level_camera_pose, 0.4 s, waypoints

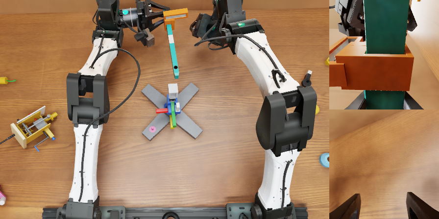R 113 753 541, -40 73 55, 86 51 -4, 49. L 7 726 581, 99 -1 13, 1 100 -2, 30. Camera 913, 0 94 34, 100 0 0
R528688385460573555586551496049 L502681395599499513501600498030

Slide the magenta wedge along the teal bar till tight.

R543699389482582555596527491050 L502684391600499508501600499000
